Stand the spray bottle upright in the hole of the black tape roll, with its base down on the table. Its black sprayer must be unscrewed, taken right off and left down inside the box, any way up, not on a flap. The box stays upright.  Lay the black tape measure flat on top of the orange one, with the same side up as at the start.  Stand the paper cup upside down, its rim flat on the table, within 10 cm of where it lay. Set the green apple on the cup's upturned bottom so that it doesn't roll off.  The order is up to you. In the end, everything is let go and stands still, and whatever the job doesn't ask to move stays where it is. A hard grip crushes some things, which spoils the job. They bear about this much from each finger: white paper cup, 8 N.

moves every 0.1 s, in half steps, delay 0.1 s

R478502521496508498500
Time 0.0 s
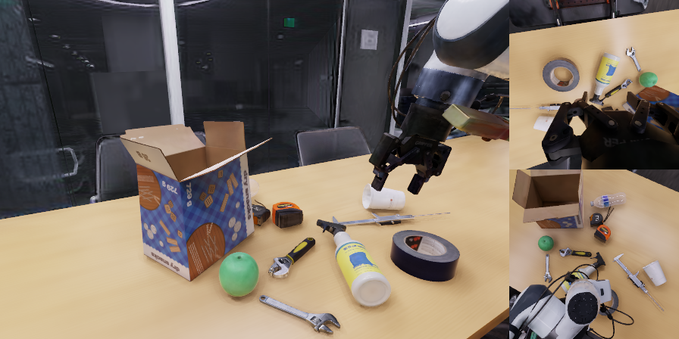C518 R565554374476597509407479470089e621456260

R458506540492518496500
R458504543492516496500
R445508559487520497500
R438512569483524498500
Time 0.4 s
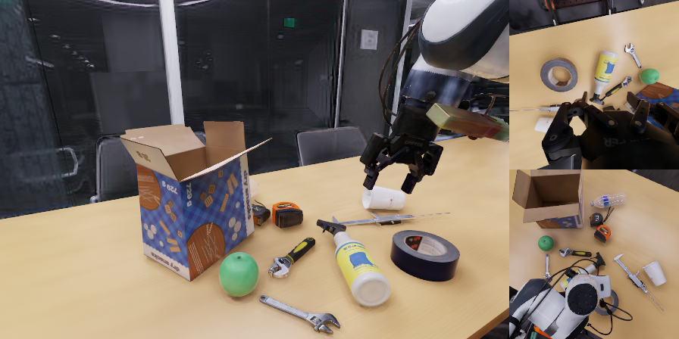C518 R562554377478597508405480476089e618455265

R427514578482528500500
R440512565484522500500
R437516565482522500500
R437516568479524499500
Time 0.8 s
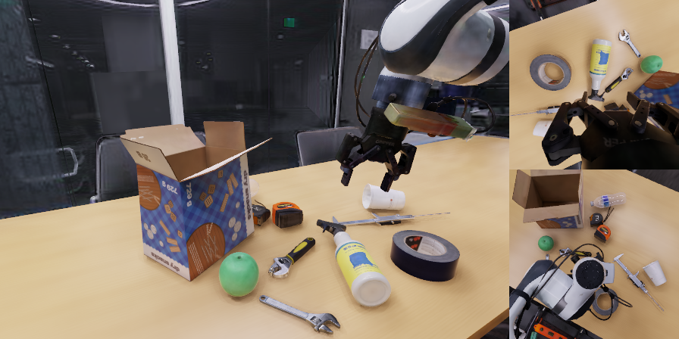C518 R554556385479598504403480488089e611452278

R430514573474526500500
R443510557480520501500
R440512562477518501500
R438514564473520499500
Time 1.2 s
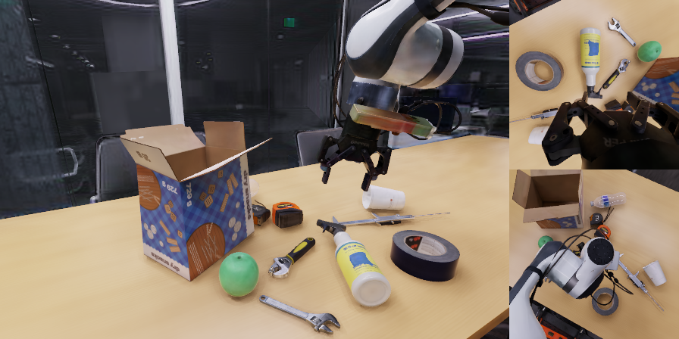C518 R547559394480598498402480500089e605453291

R430514573470522499500
R443510560477516498500
R440516565477516498500
R435518566475518498500
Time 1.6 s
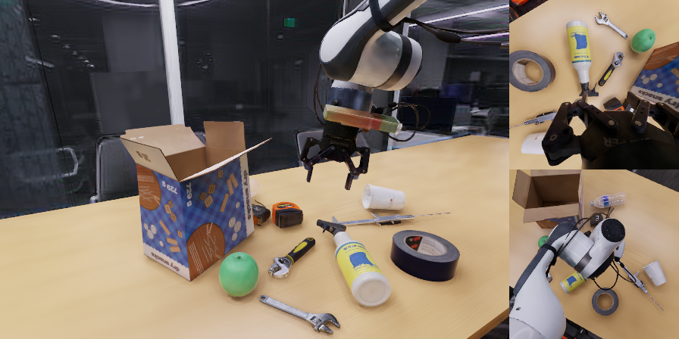C518 R540562402481598489402482510089e598456305

R429518571472522497500
R442512558476518499500
R437516559479518499493
R433518560479520499493
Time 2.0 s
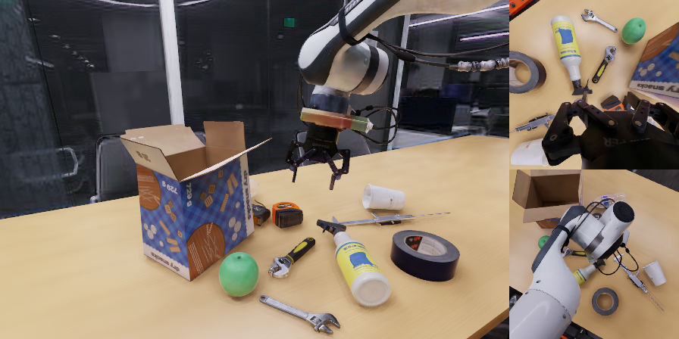C518 R533565410481596481403485520088e592463318

R425520567477524498495
R438514554480520498500
R434520555483522498500
R429522556483524498500
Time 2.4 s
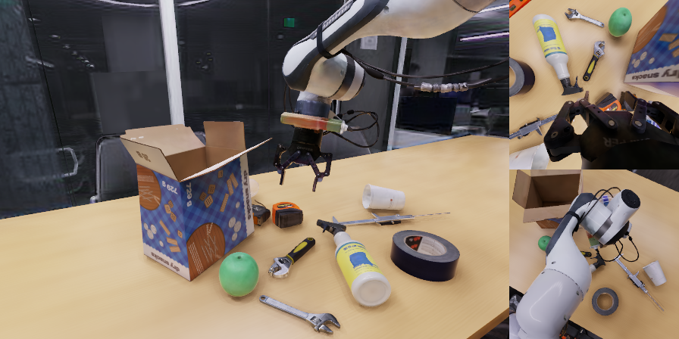C518 R525569418480595475405489530082e586471329

R422524559483528498500
R437516547486522499500
R436522548489524499500
R431524549489526499500
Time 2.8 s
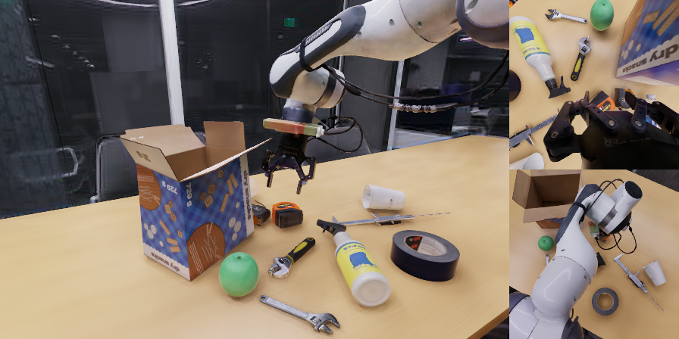C518 R516573424479594472409492541082e581481338

R424526552487530497500
R438520541490524498500
R439524540492522499500
R446524535492522499500
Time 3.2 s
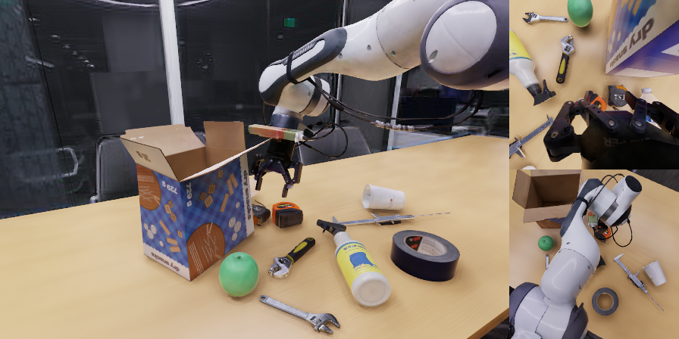C518 R508578430477593471415495552082e577491344

R449520532492522499500
R455516530494520499500
R464510522494514499500
R471508516494512499500
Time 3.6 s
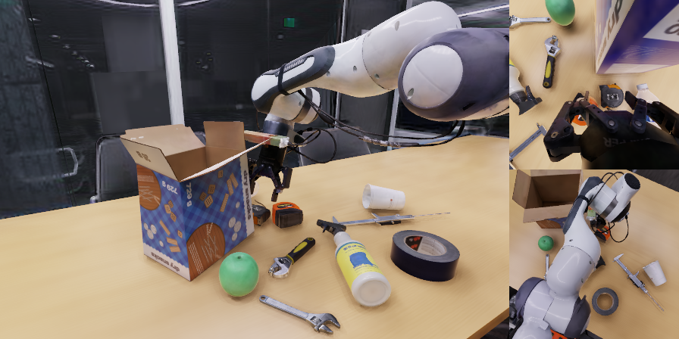C518 R502583434475593471420497560082e573500348

R476506512496510501500
R480506511496510501500
R482506507496510501500
R482506507496508501500
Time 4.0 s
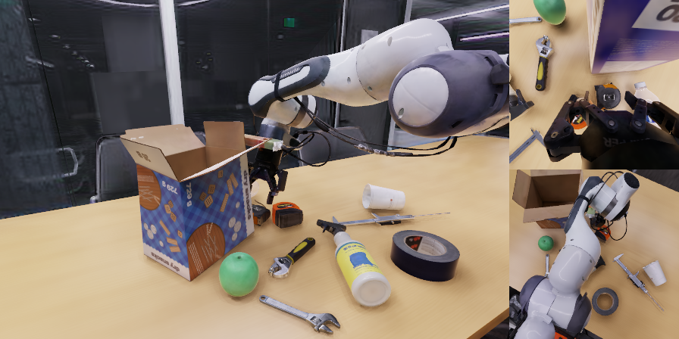C518 R499585436474592472422498563082e572506349

R481506505496508501500
R483504504496508501500
R486500501496506501500
R490496500496504501500
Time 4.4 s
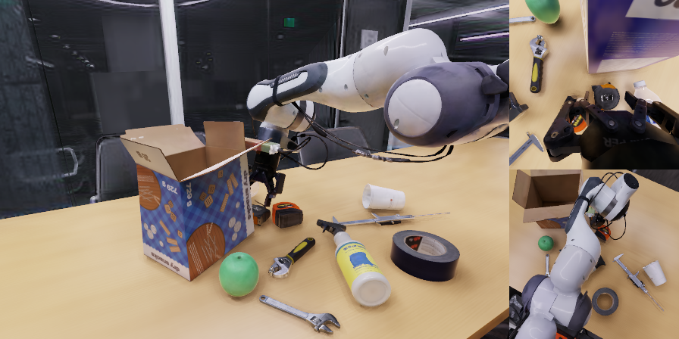C518 R498587437474592472424498565082e571509350

R492492499
R493490498
R493490498
R495490497
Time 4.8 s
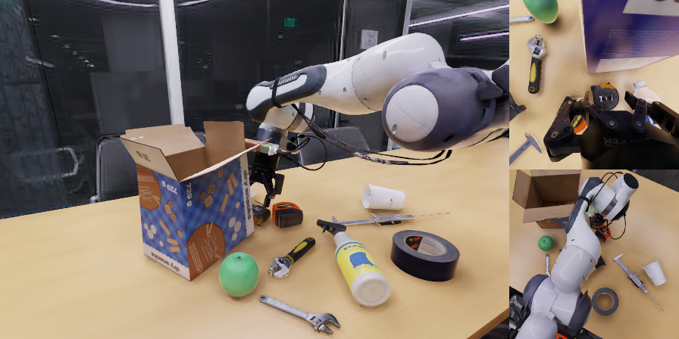C518 R497588437474592472424498565082e571510351

R496492498
R498496501
hold
hold
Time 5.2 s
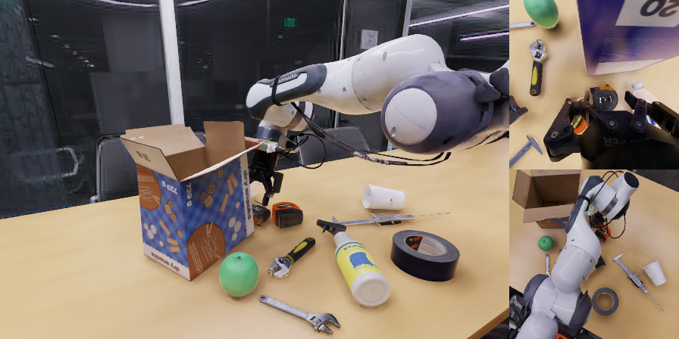C518 R496587437473592471425499566082e571511351

hold
hold
hold
hold
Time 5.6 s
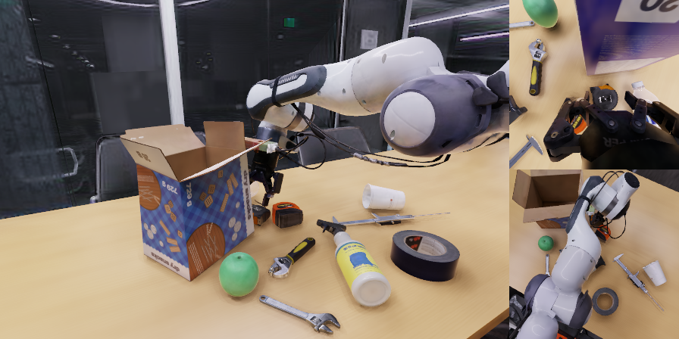C518 R497587437473592471425499566082e571512351

hold
R502510499
R503522500
R501534502
R501540502
R500532503
R498528507
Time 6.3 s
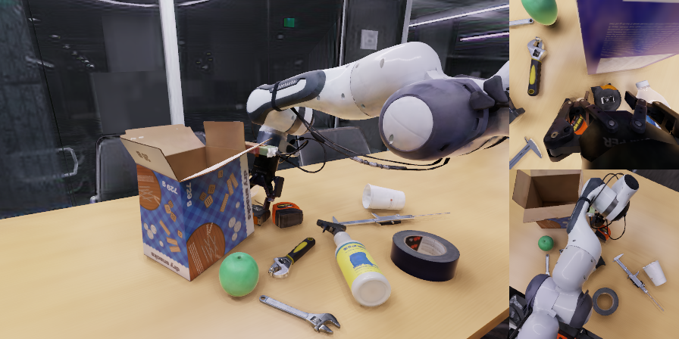C518 R497591437474592469425501566082e571514351

R496524508
R496520508
R496522508
R496522508
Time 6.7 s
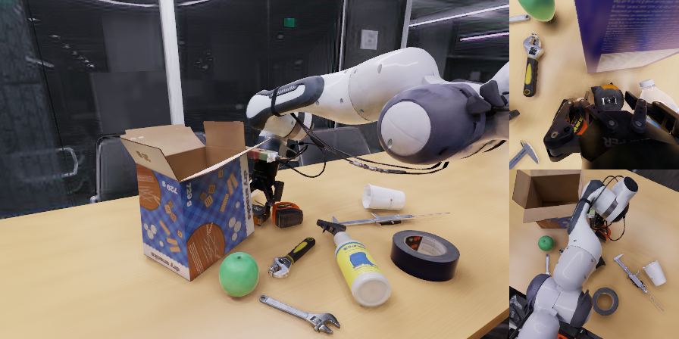C518 R497594437474591469426501567082e570515352

R498518507
R497518505
R497516505
R497512505
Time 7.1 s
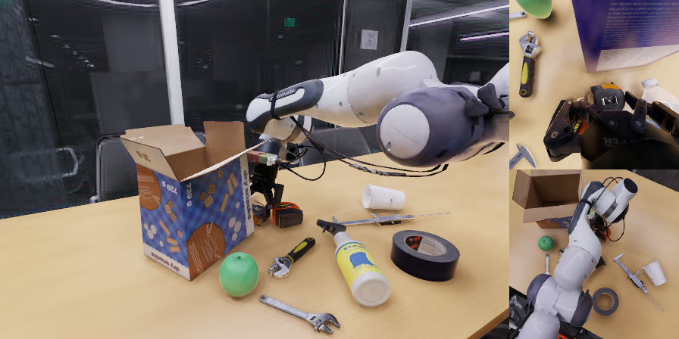C518 R497596437474591469426501567082e570516352

R497510505
R497508505
R497506505
R497506505505498503500
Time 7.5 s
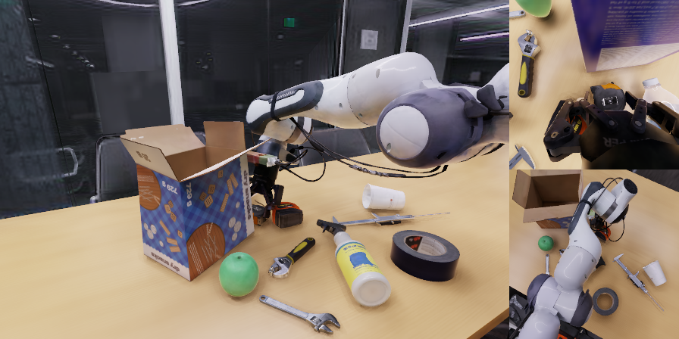C518 R497597437474592469426501567082e570516352

R497506503
R500504497
R501500494
R502496493
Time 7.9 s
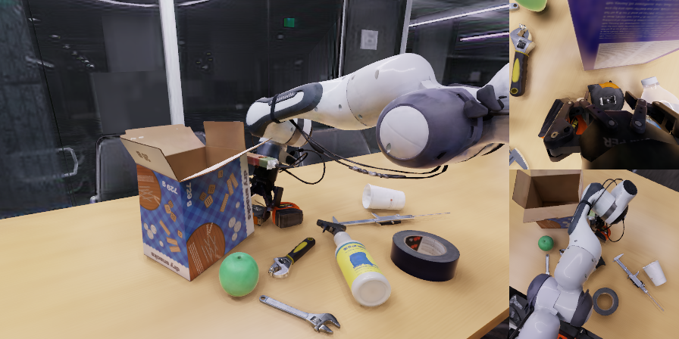C518 R497598438473592471426499567082e570516352

R503492495
R503492495
R503494497
R502496499
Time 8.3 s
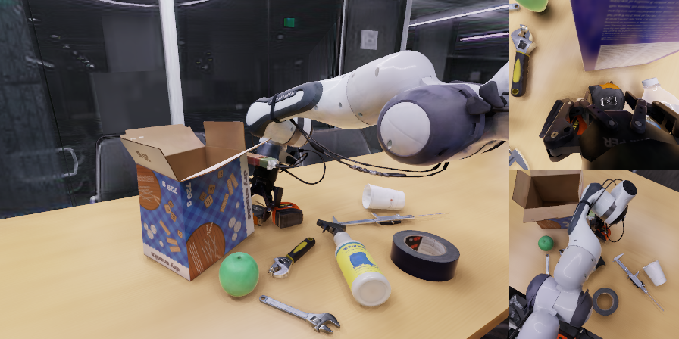C518 R497598438473592471425499567082e570515352

hold
hold
hold
hold
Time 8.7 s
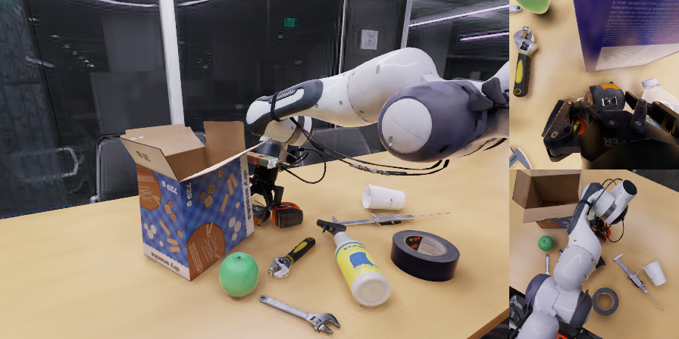C518 R497597437473592471425499567082e570514351

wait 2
R500502503500500500460
R500502503500500500460
R500502503500500500460
R500502503500500500460
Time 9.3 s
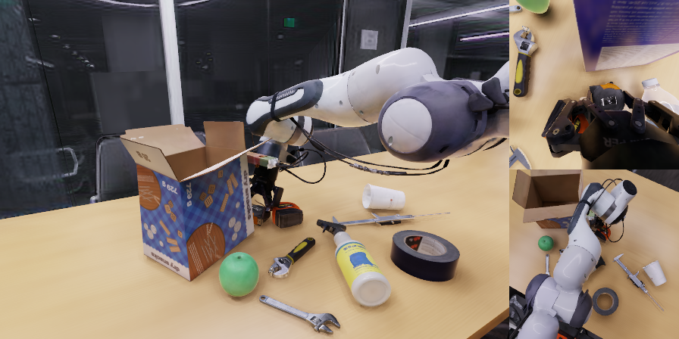C518 R497597437473592471425499567074e570514351

R500502503500500500460
R500502503500500500460
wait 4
R500490503500506500490
R500480503500512500490
R498454501500518500490
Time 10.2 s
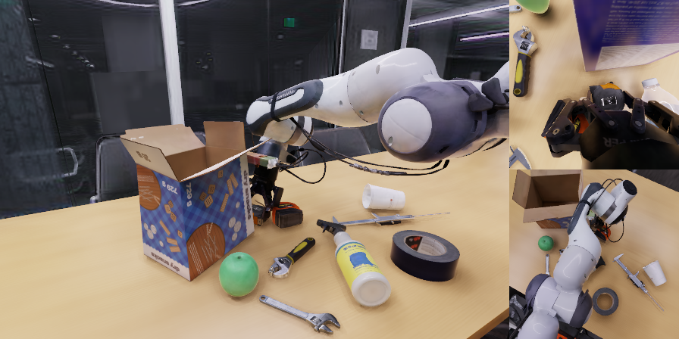C518 R497597437473592471426499567074e570514351

R497430500500520500490
R508392491497520500490
R521366485497520500490
R551384474496522498490
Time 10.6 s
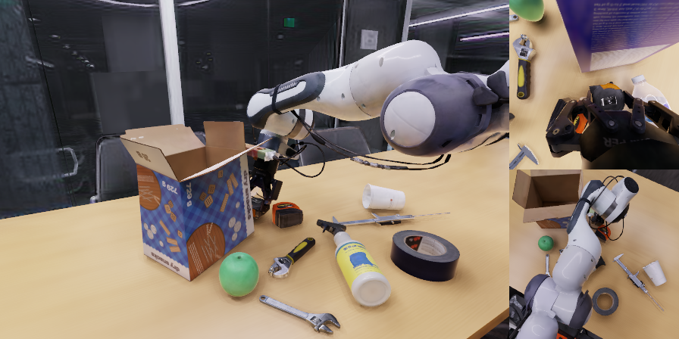C518 R496590440470592475431497572074e571510351

R579412461494522499490
R594442454492522499490
R596470450493522501490
R587486449494520499490
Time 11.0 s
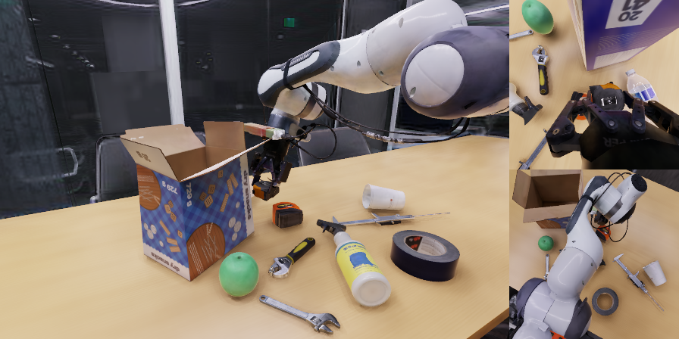C518 R505578440468592478437497578074e575497347

R575494449496516501490
R553492451498510501490
R536498455498508501490
R524504462
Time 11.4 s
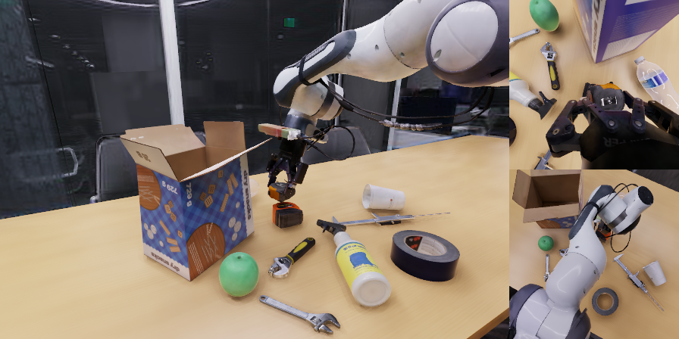C518 R515579438468592478443499582074e580488344

R517506468
R514502473
R509500477
R506498479
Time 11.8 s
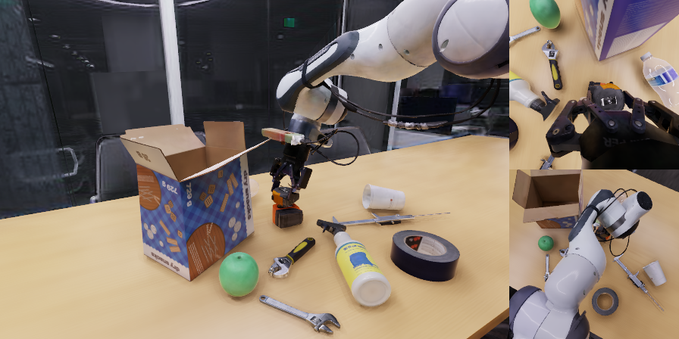C518 R517582436468592478444500583074e581486342

R505500481
R505502481
R503502482
R502496483
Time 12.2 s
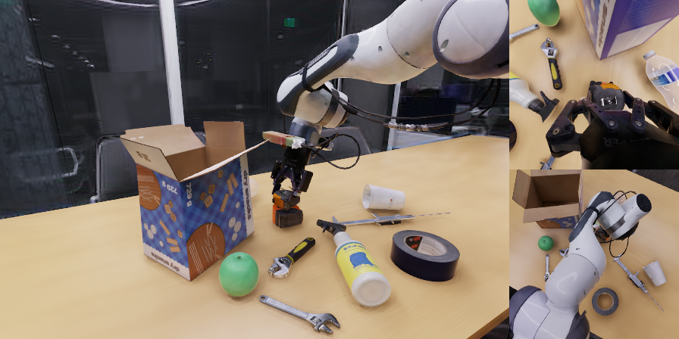C518 R518584435468592478445500583074e581486342

R500492484
R500492484
R500492484
R500492484
R502492483
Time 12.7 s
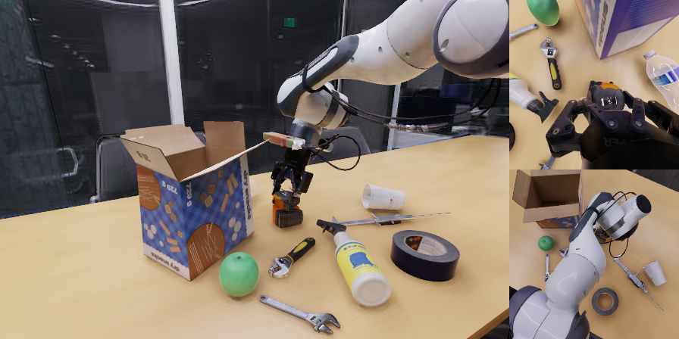C518 R518584435467592479445500583074e581486342

R503492485
R503492487
R502494493
hold
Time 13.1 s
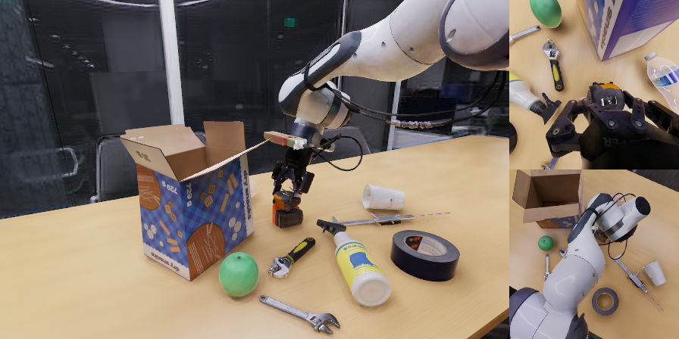C518 R518583433466592479445499583074e581484341

hold
R500504503
R498504504
R498502504
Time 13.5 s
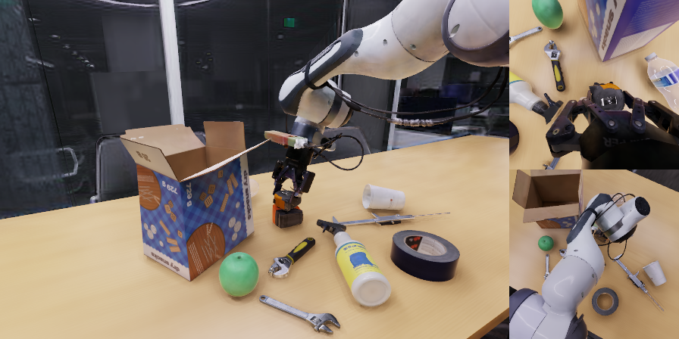C518 R518583433467592479445499583074e581483340

R498502504
R498502504
R498502504
R498502504
R498502504
R498502504
R498502504
R498502504
R498502504
R498502504
R498502504
R498500504
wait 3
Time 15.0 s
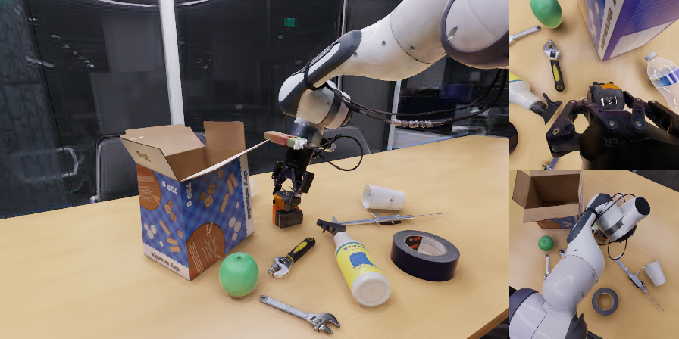C518 R518583433467592479445499583074e581484340

hold
hold
hold
R500500497500500500516
R500500497500500500516
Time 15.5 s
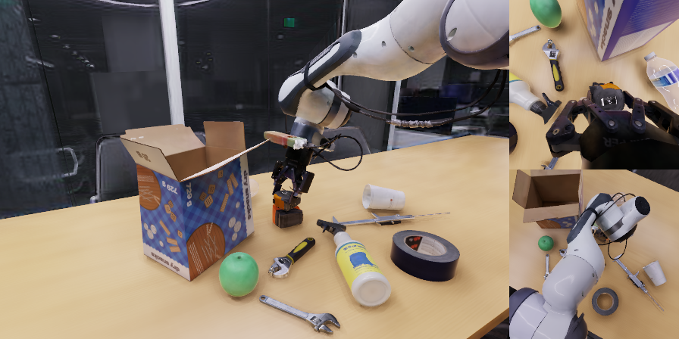C518 R518583434467592479445499583074e581484341

R500500497500500500516
R502500499500500500509
hold
R502502496
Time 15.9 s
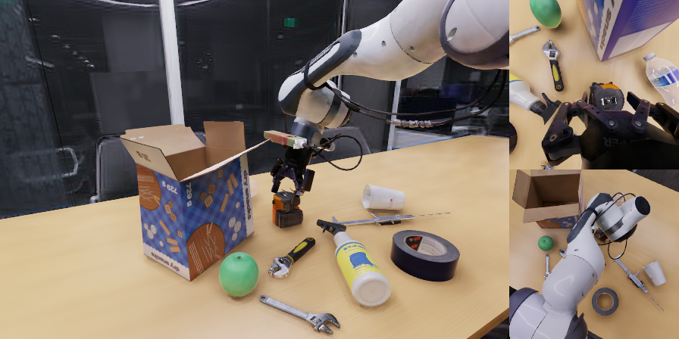C518 R518583434466592479445499583089e581484340

R502502496
R502502496
R502502496
R502502496
R502502496
R511478501
R519454508
R544440516498508501500
R566434521496514501500
R573440520496518501500
R581454519494522502500
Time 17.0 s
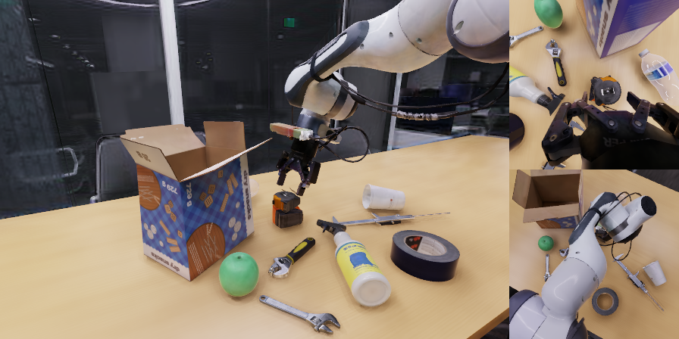C518 R524577437466592481447498585089e583482340

R584466517494524502500
R587476511491526502500
R564484502493520501500
R564484502494520502500
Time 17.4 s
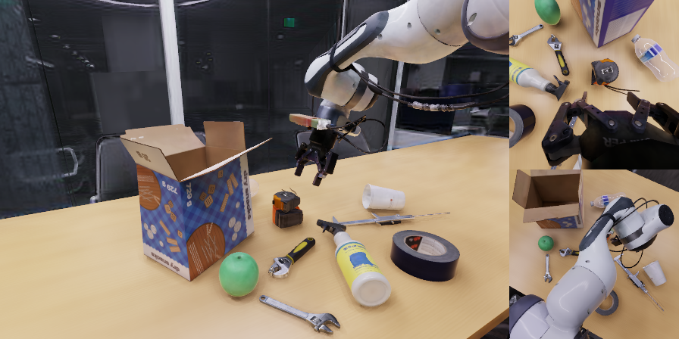C518 R537572442463591484456498590089e588479339

R567484502493522504500
R578482506494526505500
R562484503495522504500
R568484504495524507500
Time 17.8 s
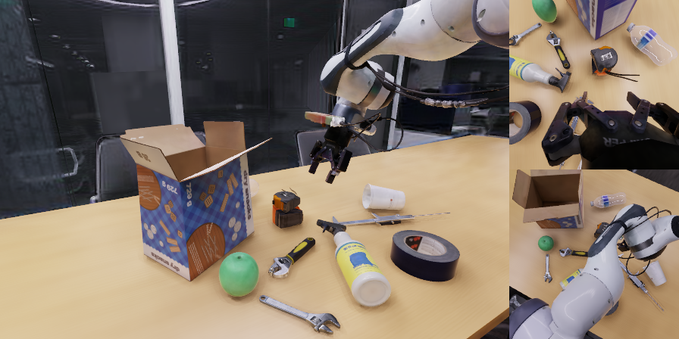C518 R547571444460591486465499594089e592478339

R569486505498526510500
R579488510499530511500
R562490506499524508500
R565496506500522510476
